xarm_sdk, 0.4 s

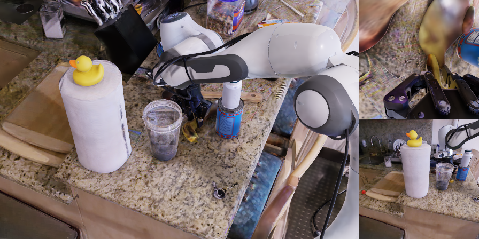R 593 69 20, -21 -10 -97, -86 -46 23, 27. Camera -179 526 983, 61 -32 -73, -46 -89 0
arm.set_servo_cartesian([593.2, 68.9, 20.0, 166.7, 0.9, -61.8])
arm.set_gripper_position(260)

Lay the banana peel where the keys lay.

arm.set_servo_cartesian([598.7, 71.6, 23.1, 166.9, 0.5, -62.1])
arm.set_gripper_position(2)
